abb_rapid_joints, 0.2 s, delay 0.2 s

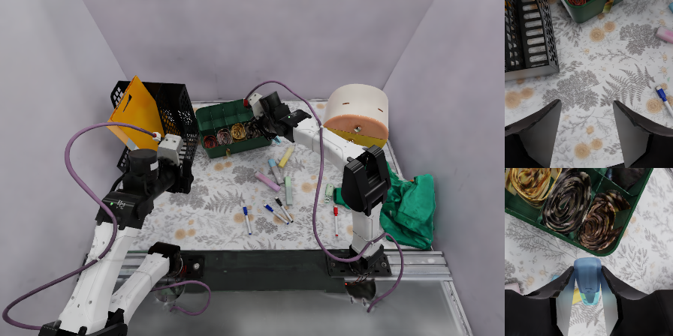R joints 36 116 101 -29 7 -16, 458 -19 152, 66 30 -69, 63 -72 29, 27. L joints -12 43 53 -46 3 2, 229 250 222, 78 -21 -58, -26 -96 0, 58. Camera -129 24 849, 52 2 -86, 0 -100 -2
T_ROB_R: MoveAbsJ [35.6,116.1,101.1,-29.3,7.3,-15.6], vmax, fine, tool0;
T_ROB_R: g_MoveTo 26.9;
T_ROB_L: MoveAbsJ [-12.1,43.3,53.4,-46.1,2.8,2.1], vmax, fine, tool0;
T_ROB_L: g_MoveTo 57.5;

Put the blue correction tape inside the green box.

T_ROB_R: MoveAbsJ [34.6,136.7,125.1,-5.0,12.6,-0.9], vmax, fine, tool0;
T_ROB_R: g_MoveTo 0.0;
T_ROB_L: MoveAbsJ [-12.1,43.3,53.4,-46.2,2.8,2.1], vmax, fine, tool0;
T_ROB_L: g_MoveTo 57.3;
